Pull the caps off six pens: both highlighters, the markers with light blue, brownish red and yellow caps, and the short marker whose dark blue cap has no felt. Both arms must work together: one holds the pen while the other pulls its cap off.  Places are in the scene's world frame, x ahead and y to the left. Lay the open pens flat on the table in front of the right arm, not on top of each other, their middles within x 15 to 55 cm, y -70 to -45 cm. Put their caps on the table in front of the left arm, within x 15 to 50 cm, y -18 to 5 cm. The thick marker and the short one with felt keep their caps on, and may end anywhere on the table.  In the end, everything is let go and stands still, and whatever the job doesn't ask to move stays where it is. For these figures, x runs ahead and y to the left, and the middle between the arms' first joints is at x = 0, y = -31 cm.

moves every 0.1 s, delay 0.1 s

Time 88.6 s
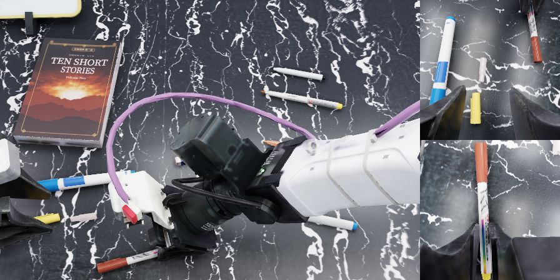C557 R478677313427565481473498596009 L445663323588542521523499403048

R507484498497501496492 L518501505
R505471498497500497492 L525502507
R511462507498501498492 L530500513502498500500
R514454518499502500492 L533500519503496500500
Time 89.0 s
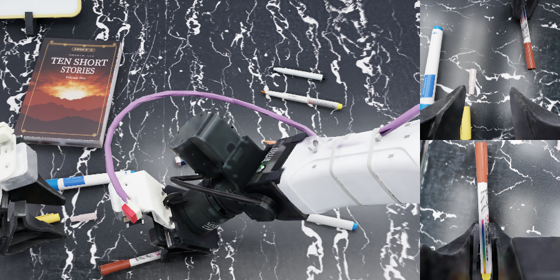C557 R480676313429567479473501596009 L451663321589542516519496402048

R512459518 L525500520503495501500
R519470525 L524499524504493502500
R524482526498500501492 L523498528504492502500
R526487527 L525499527505492502500
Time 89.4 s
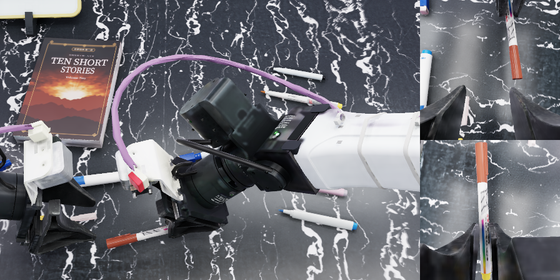C557 R483668319429568483476500597009 L460664321590542513518494402048

R526486530498500502492 L528498525506493501500
R523486528498499503492 L527498527506492501500
R523488528498499503492 L528496528507492501500
R523490527497499502492 L528495528508492500500
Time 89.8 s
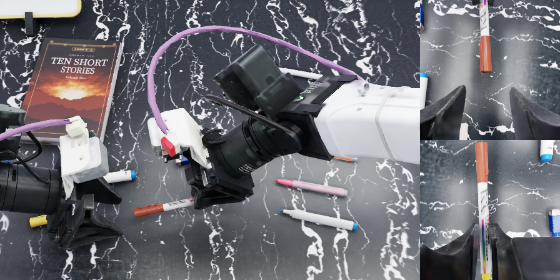C557 R492667330428568486480499598009 L469666323589544512517492402048

R517492518497498502492 L521493527509492500500
R508492507497497502492 L521489528510493499500
R502491498497497502492 L521488529510493498500
R499491496496497503492 L523487528510494498500
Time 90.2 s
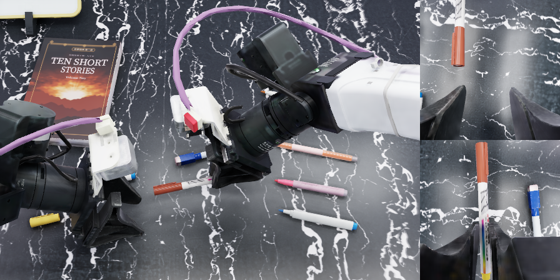C557 R497667336428569487481499598009 L475668324588546512519491402048

R498490497496498503492 L523484529510494497500
R498490498496499503492 L522480530512494497500
R498490499497499503492 L520479530512494496500
R498491499497499502492 L518481528512495496500
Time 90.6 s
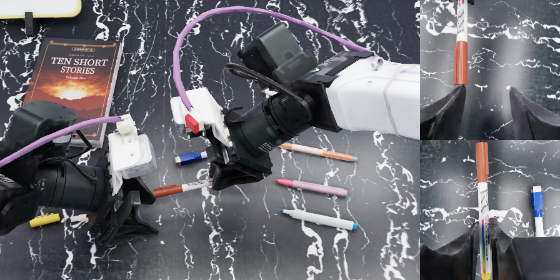C557 R497666336428568485479500598009 L480670325587548512519490402048

R499494499498499502492 L517481527511495496500
R498496499 L518479527512496496500
R498498499 L519477527512496495500
R498499499 L517476526513496494500
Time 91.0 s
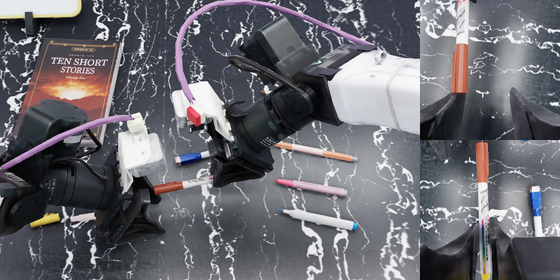C557 R498665336428568484480501598009 L482671326586550513521489403048

R496498499 L516475526513497494500
R496498499 L514475525514497494500
R496498499 L514474525514498494500
R496498499 L514474525514498494500
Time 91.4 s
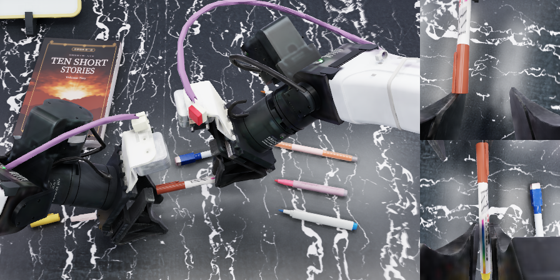C557 R498665336428568484480502598009 L482672326585550513522488403048

R496498500 L514474525514498493500
R496498499 L514475523513498493500
R496498499 L513475521513499493500
R497499498 L513477518512500493500
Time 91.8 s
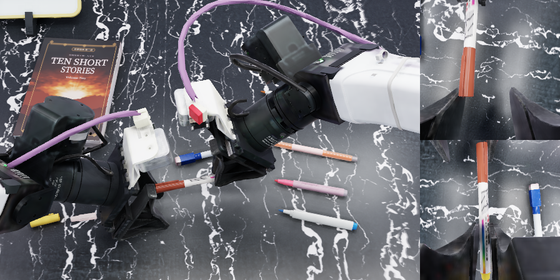C557 R498665336428567484480502598009 L482671328585551516524490403048

R503502502 L503492508506499497500
R506504505501503496492 L495506499
R507505505501503496492 L493511495497499502500
R506505504501503496492 L492512494496499503500
